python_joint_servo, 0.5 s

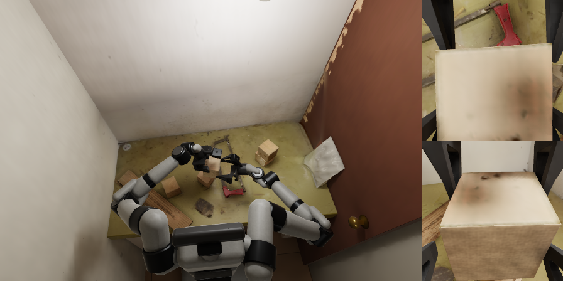R joints 8 64 -12 -128 39 -1 -47, 399 -76 229, 24 95 -21, 97 -25 -1, 88. L joints -39 33 -45 -119 -16 43 -83, 420 -25 245, -12 -41 -91, -96 28 0, 76. Camera -138 -10 1304, 55 -3 -84, -10 -99 -3
right.servo_j([0.136, 1.121, -0.203, -2.229, 0.673, -0.019, -0.814])
right.gripper.move(0.088)
left.servo_j([-0.674, 0.582, -0.789, -2.078, -0.278, 0.756, -1.451])
left.gripper.move(0.076)

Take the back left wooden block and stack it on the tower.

right.servo_j([0.108, 1.063, -0.240, -2.206, 0.634, 0.009, -0.805])
right.gripper.move(0.061)
left.servo_j([-0.673, 0.588, -0.792, -2.088, -0.279, 0.767, -1.438])
left.gripper.move(0.062)
